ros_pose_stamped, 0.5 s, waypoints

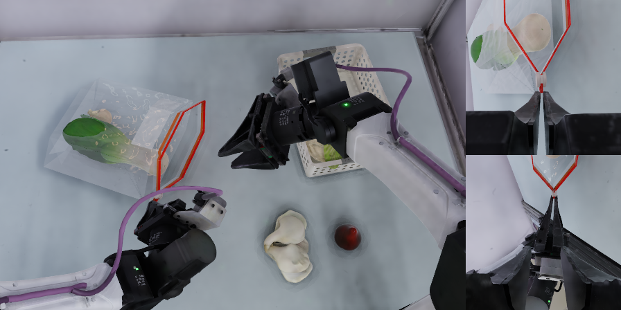R 306 -35 193, 15 79 -59, -25 -55 -80, 32. L 257 111 86, 92 5 -38, -27 -63 -73, 3. Camera -8 -25 809, 45 -2 -89, -4 -100 0
right_pose: {position: {x: 0.3055, y: -0.0354, z: 0.1930}, orientation: {x: -0.879, y: 0.147, z: -0.007, w: 0.453}}
right_gripper: {position: 0.0324}
left_pose: {position: {x: 0.2571, y: 0.1105, z: 0.0856}, orientation: {x: -0.757, y: 0.344, z: -0.493, w: 0.257}}
left_gripper: {position: 0.0028}

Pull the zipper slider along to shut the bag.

right_pose: {position: {x: 0.3060, y: 0.0713, z: 0.1838}, orientation: {x: -0.851, y: 0.129, z: 0.028, w: 0.508}}
right_gripper: {position: 0.0323}
left_pose: {position: {x: 0.2699, y: 0.1270, z: 0.1551}, orientation: {x: -0.750, y: 0.358, z: -0.486, w: 0.270}}
left_gripper: {position: 0.0000}
